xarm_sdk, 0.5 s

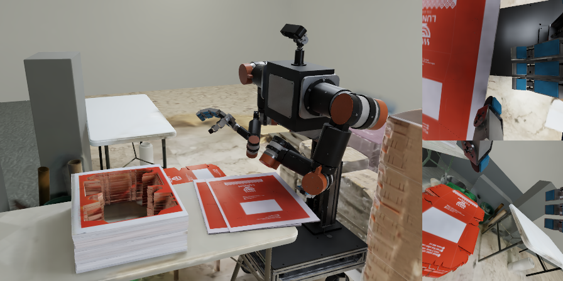R 284 -479 135, 79 0 -61, 1 100 2, 142, tips -102 -34 149, -164 -201 127, -135 -219 125, -105 -237 123. L 69 236 13, 58 9 -81, -66 -53 -54, 38, tips -100 64 136, -99 115 135, -73 131 133, -43 140 126. Camera 1035 1614 867, -32 -88 -34, -94 34 0
right.set_servo_cartesian([284.2, -478.5, 134.9, 178.3, 52.5, 178.1])
right.set_gripper_position(847)
right.move_thumb(-101.6, -33.6, 149.5)
right.move_index(-163.8, -200.6, 127.0)
right.move_middle(-134.6, -218.7, 124.8)
right.move_ring(-105.3, -236.8, 122.8)
left.set_servo_cartesian([68.6, 235.6, 12.8, -146.4, -14.5, -60.7])
left.set_gripper_position(221)
left.move_thumb(-100.0, 64.3, 136.3)
left.move_index(-98.9, 115.0, 135.0)
left.move_middle(-72.7, 131.1, 133.5)
left.move_ring(-42.6, 139.8, 125.6)

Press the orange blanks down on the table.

left.set_servo_cartesian([52.2, 276.4, -62.9, -105.4, -13.0, -98.2])
left.set_gripper_position(227)
left.move_thumb(-99.9, 65.2, 135.8)
left.move_index(-98.8, 114.9, 134.9)
left.move_middle(-72.5, 130.9, 133.4)
left.move_ring(-42.5, 139.6, 125.5)
